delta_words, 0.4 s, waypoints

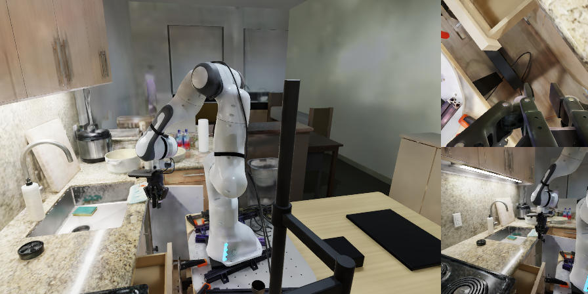R -296 592 1016, 4 97 -25, -89 15 44, 23. Camera 673, 0 29 96, 100 0 0

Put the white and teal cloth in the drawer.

R left 63 up 31 away 106 tipaway 3 ccw 36 tipleft 6 open 6
